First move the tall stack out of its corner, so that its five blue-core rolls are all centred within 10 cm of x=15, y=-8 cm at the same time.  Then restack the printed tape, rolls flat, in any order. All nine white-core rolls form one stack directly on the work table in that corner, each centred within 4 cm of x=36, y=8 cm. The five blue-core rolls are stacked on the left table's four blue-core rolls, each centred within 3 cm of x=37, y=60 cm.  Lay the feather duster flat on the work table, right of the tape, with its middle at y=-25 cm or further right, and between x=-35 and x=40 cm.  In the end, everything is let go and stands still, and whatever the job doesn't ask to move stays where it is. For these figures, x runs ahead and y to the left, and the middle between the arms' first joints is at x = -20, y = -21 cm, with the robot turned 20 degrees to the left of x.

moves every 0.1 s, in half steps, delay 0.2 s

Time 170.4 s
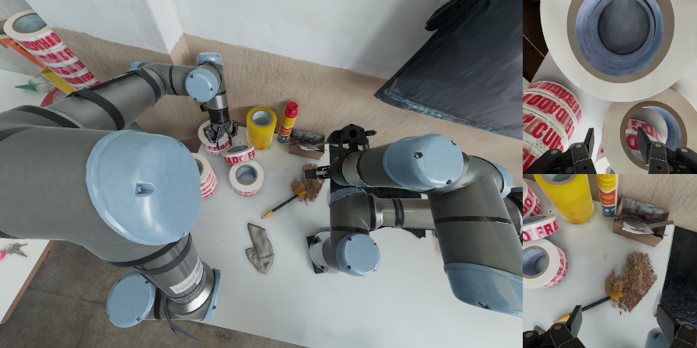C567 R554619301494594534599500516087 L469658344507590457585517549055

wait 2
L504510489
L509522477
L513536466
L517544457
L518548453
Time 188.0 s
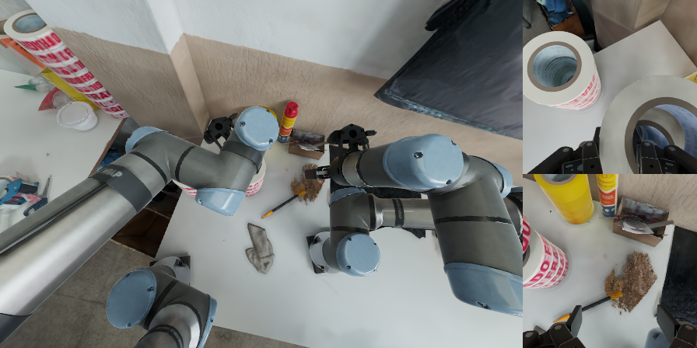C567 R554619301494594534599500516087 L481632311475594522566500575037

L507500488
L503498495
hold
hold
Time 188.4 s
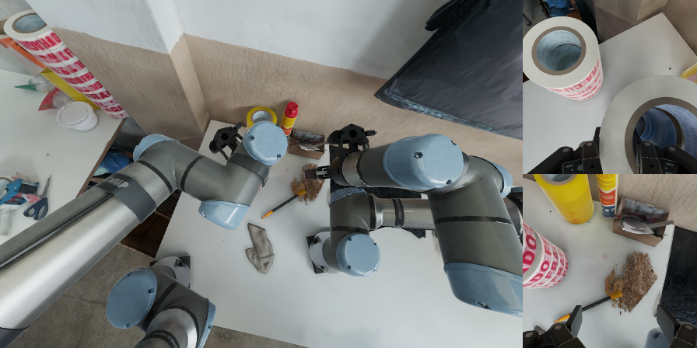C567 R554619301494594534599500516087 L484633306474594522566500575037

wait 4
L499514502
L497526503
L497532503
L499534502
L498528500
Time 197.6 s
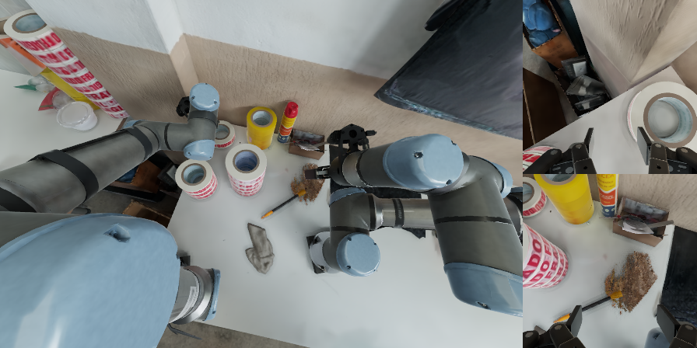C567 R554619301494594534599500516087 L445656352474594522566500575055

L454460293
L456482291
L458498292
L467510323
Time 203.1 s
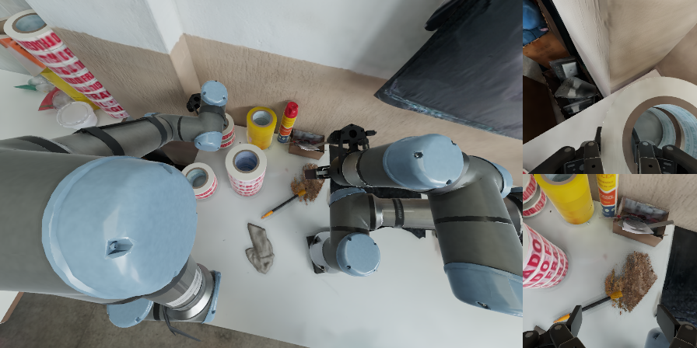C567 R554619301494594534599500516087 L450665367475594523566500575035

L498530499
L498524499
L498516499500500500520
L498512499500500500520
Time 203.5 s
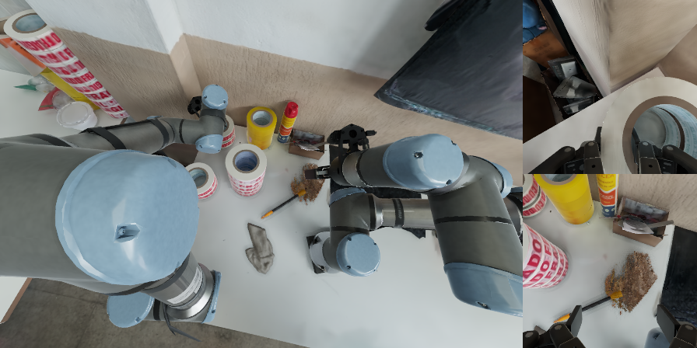C567 R554619301494594534599500516087 L450668367475594523566500575035

L498508499500500500520
L498506499498500500520
L498476499498500500519
L499446496
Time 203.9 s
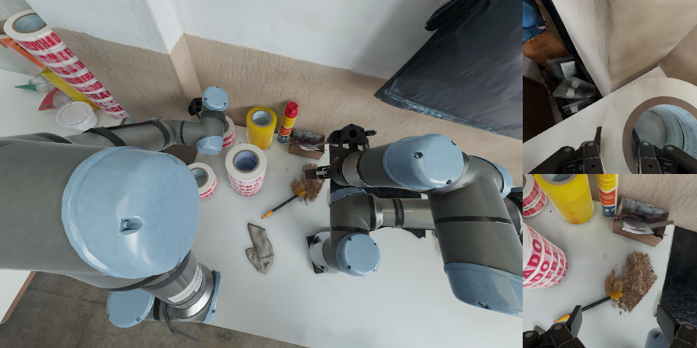C567 R554619301494594534599500516087 L450670367475594523566499575043

L495424481
L494406464
L480420412
L468434364
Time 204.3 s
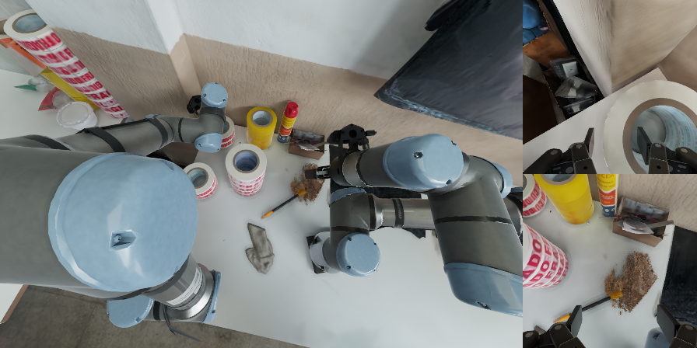C567 R554619301494594534599500516087 L449665366474594522566500575054

L459458321
L452474292
L447486278
L445492271
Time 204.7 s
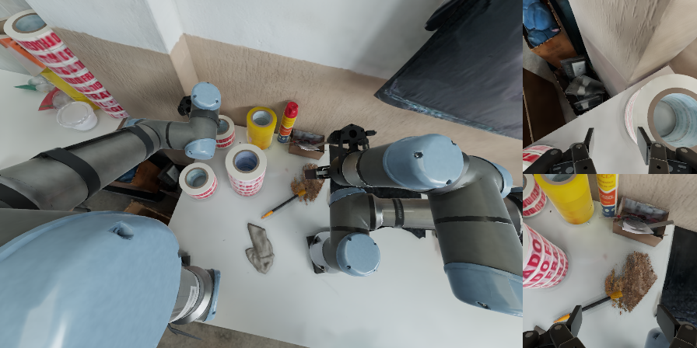C567 R554619301494594534599500516087 L446657352474594522566500575054

L444500269
L446506268
L454514301
L464520334
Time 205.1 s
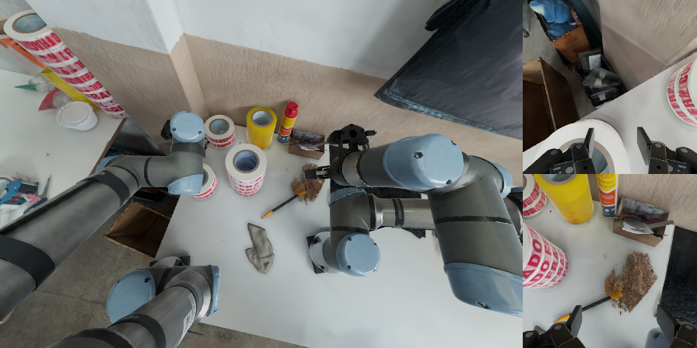C567 R554619301494594534599500516087 L439655325474594522566500575054

L476518387
L486514429
L493508463
L498504482
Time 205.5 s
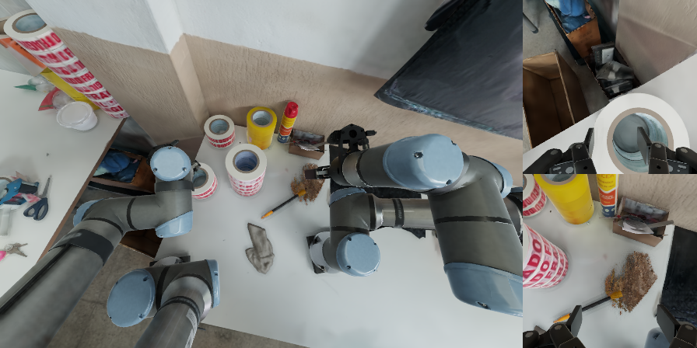C567 R554619301494594534599500516087 L434657304474594522566500575054

L500502492
hold
hold
hold
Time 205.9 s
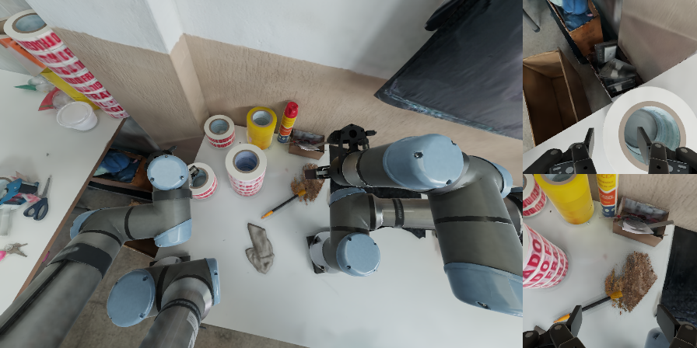C567 R554619301494594534599500516087 L434658301474594522566500575054

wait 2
L499532504
L499564504
L499582502
L500590500
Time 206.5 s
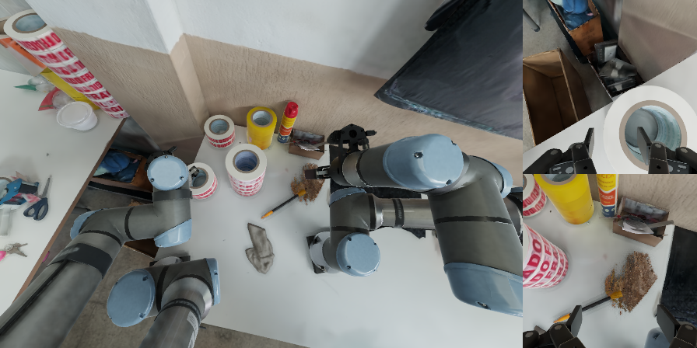C567 R554619301494594534599500516087 L434659301474594522566500575054

L500570498
L500548498
L500526498500500500460
L500510498500500500460
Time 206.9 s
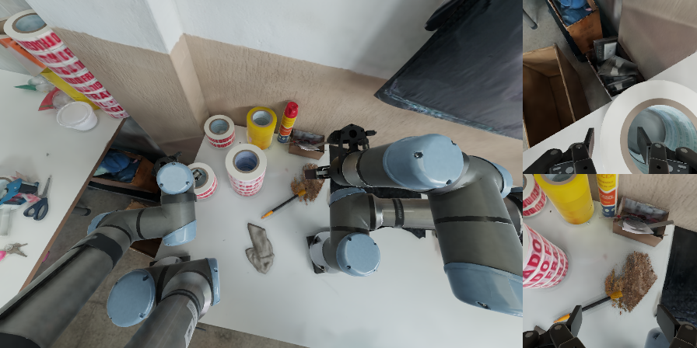C567 R554619301494594534599500516087 L433668301474594522566500575054

L500500498500500500460
L500496498
L502474508500500500460
L505454519500500500467
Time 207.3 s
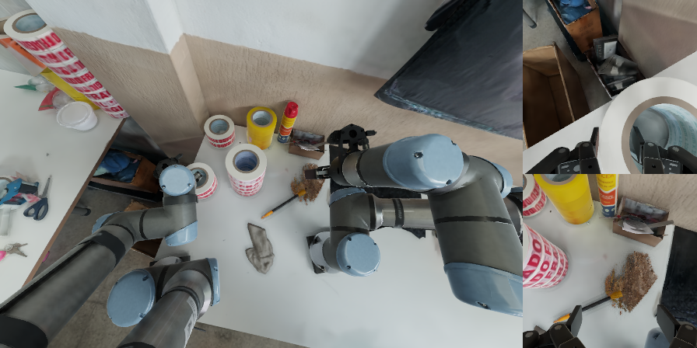C567 R554619301494594534599500516087 L434670301474594522566500575039

L516434562502500500466
L527420598502500500466
L537418635
L546422662
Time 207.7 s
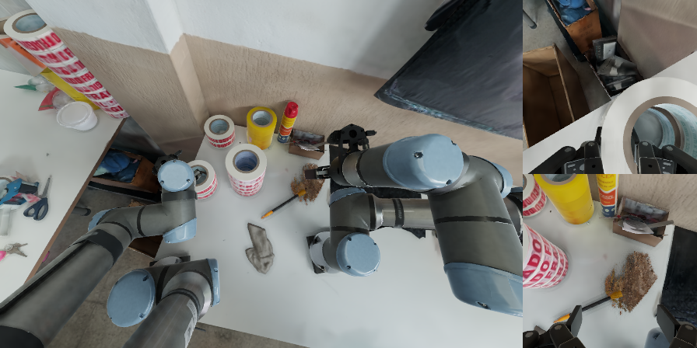C567 R554619301494594534599500516087 L434666304475594522566500575034

L550432681
L555444693
L557460700
L556474705
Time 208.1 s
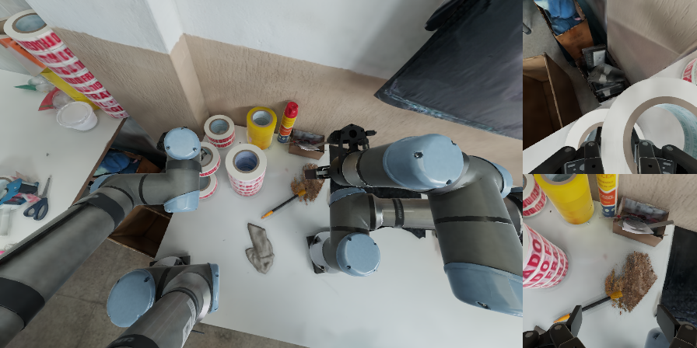C567 R554619301494594534599500516087 L439657322475594522566500575034

L551488704
L546500701
L535506670
L526512640
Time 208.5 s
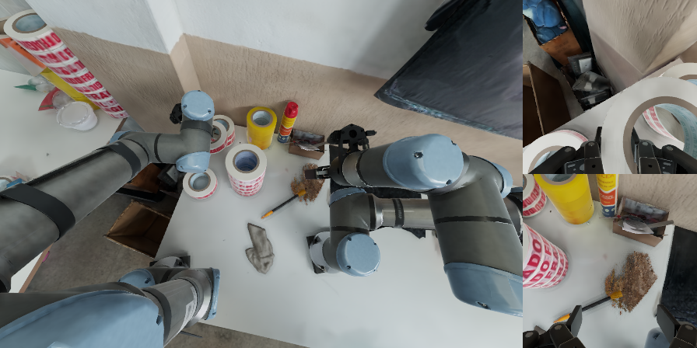C567 R554619301494594534599500516087 L446653346475594522566500575034

L516510595
L507508558
L503504532
L502502516
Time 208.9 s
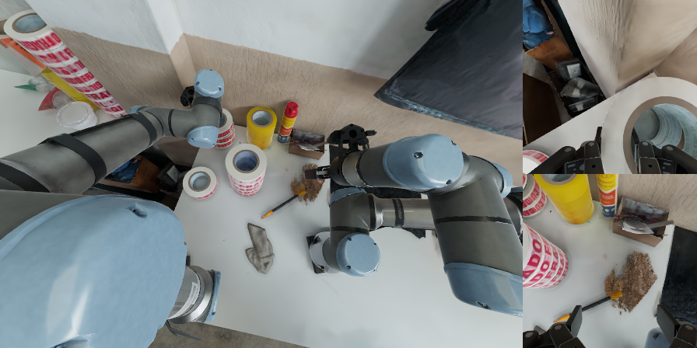C567 R554619301494594534599500516087 L449654364475594522566500575034

L500500508
L499498504
hold
hold
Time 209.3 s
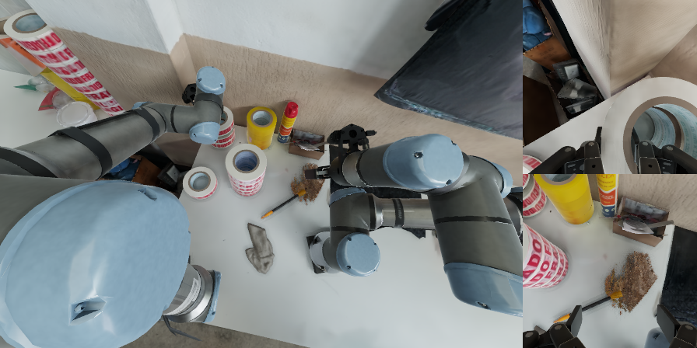C567 R554619301494594534599500516087 L450654366475594522566500575034

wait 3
L500512498
L500524498
L500530498
L500534498
L500528498
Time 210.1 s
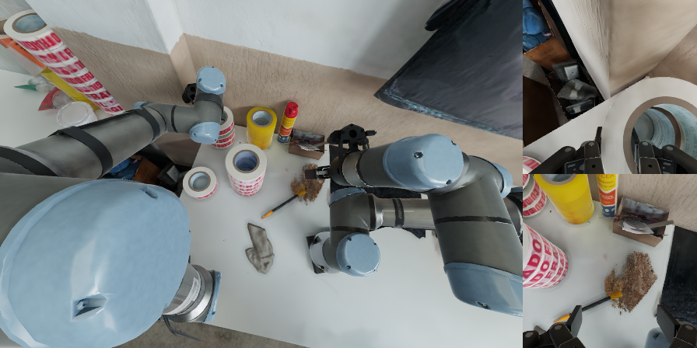C567 R554619301494594534599500516087 L450655367475594523566500575034

L500524498
L500516498500500500521
L500512500500500500521
L500508500500500500521
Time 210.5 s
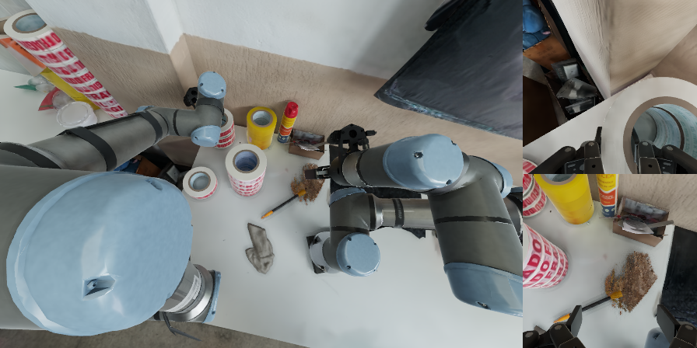C567 R554619301494594534599500516087 L450658366475594523566500575034

L500506500500500500521
L500478500498500500520
L500450498
L497428486
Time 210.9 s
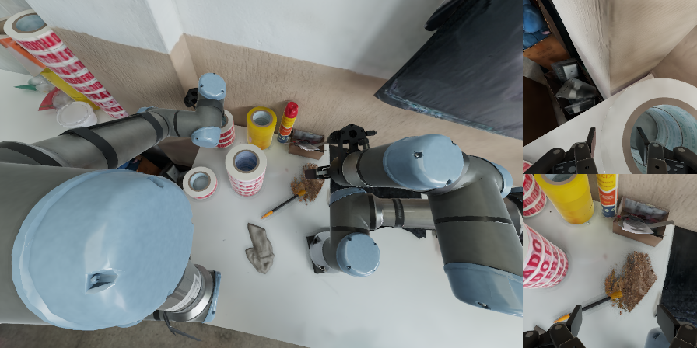C567 R554619301494594534599500516087 L450659367475594523566499575053

L497410476
L487424433
L476440395
L466480354
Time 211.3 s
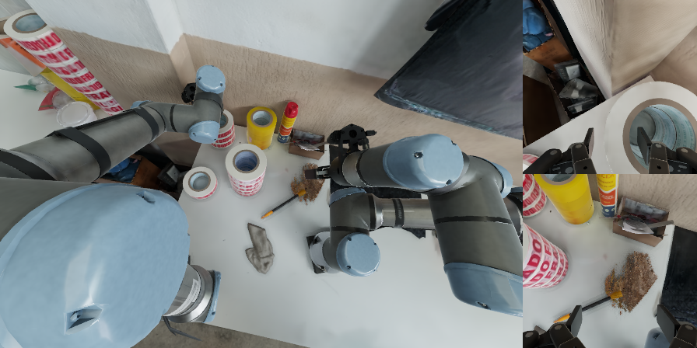C567 R554619301494594534599500516087 L449652365474594522566500575055

L458514327
L455544313
L453566306
L452578302
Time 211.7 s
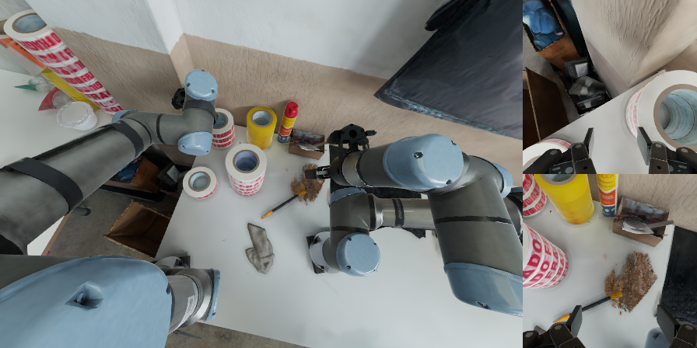C567 R554619301494594534599500516087 L446648350474594522566500575055

L452586302
L453588304
L453588308
L462576336
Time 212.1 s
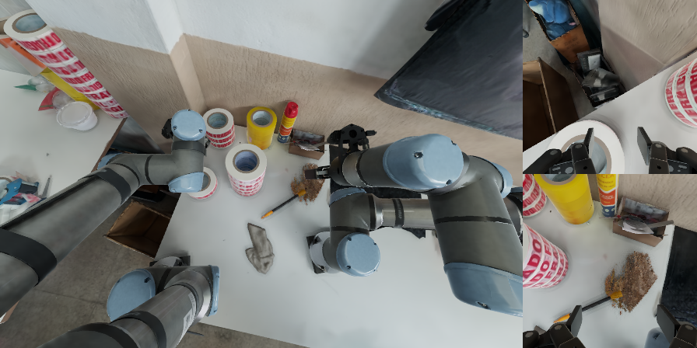C567 R554619301494594534599500516087 L440657327474594522566500575055

L468562364
L481542408
L489526443
L495514468
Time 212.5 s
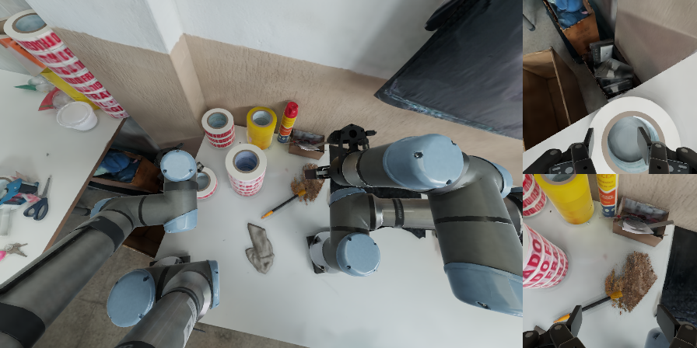C567 R554619301494594534599500516087 L434666306474594522566500575055

L498508484
L501504494
hold
hold
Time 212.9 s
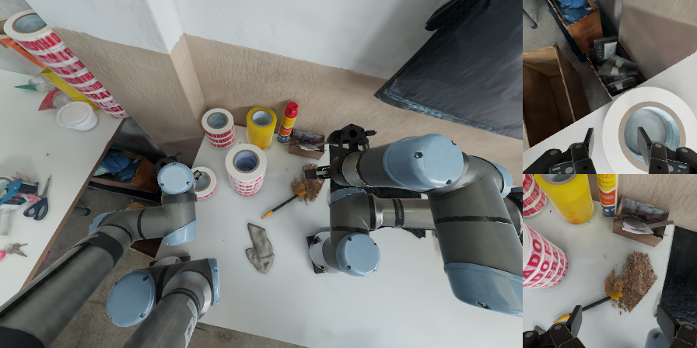C567 R554619301494594534599500516087 L433668301474594522566500575055

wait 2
L499516502
L499532504
L499548504
L500562500
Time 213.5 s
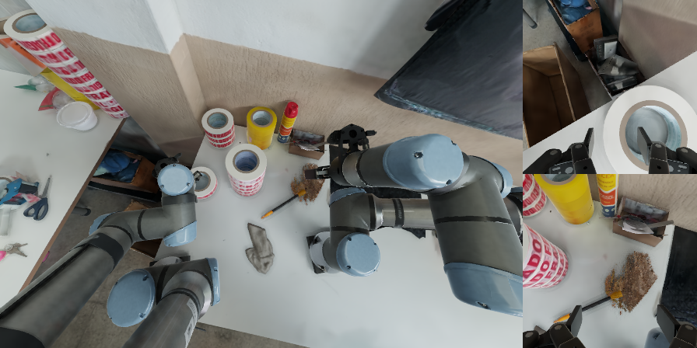C567 R554619301494594534599500516087 L433669301474594522566500575055

L500568500
L500572498
L500558498
L500542498
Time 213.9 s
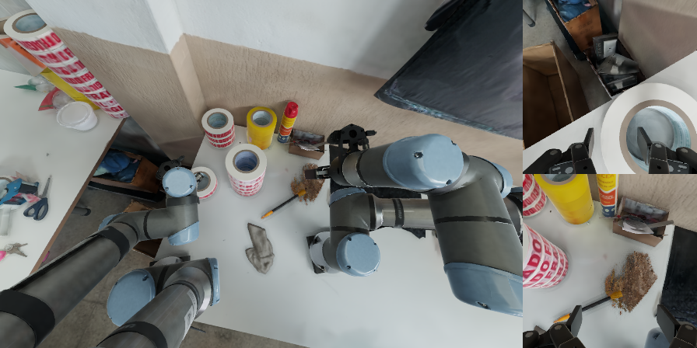C567 R554619301494594534599500516087 L433675301474594522566500575055

L500522498500500500460
L500506498500500500460
L500498498500500500460
L500494498
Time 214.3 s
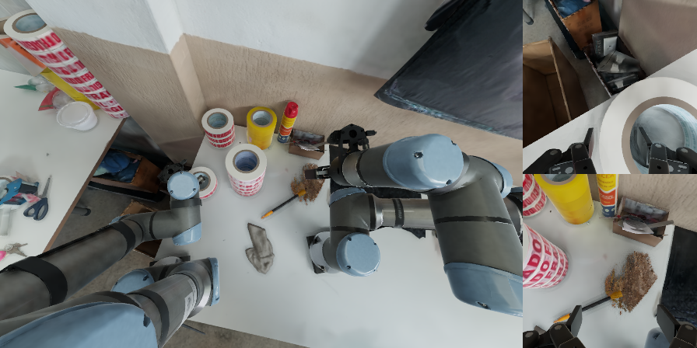C567 R554619301494594534599500516087 L433681301475594522566500575055

L501470506500500500460
L503444512500500500466
L511404540500500500466
L519370565500500502466
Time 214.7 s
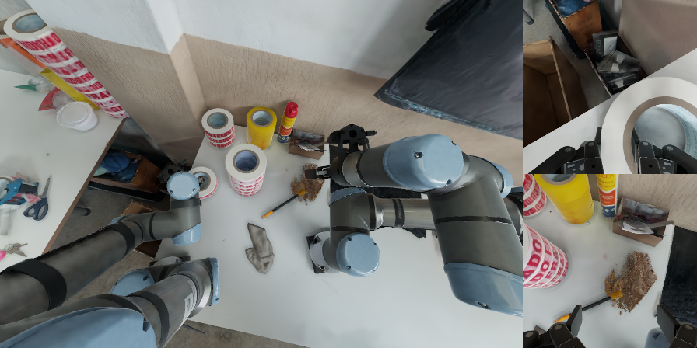C567 R554619301494594534599500516087 L433680301475594522566500575034

L527348592
L533334609
L537330623
L541332632
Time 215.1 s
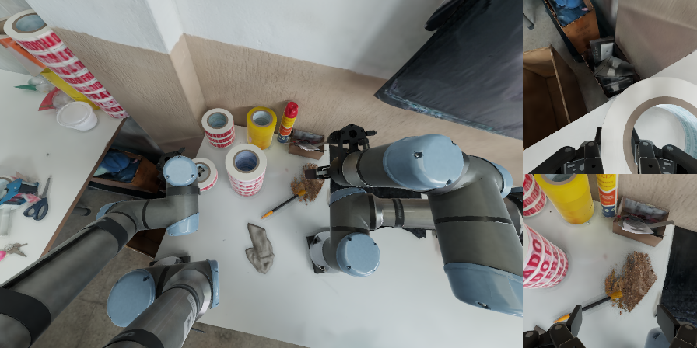C567 R554619301494594534599500516087 L435667308474594522566500575034

L544358646
L545386658
L549424676
L550454692
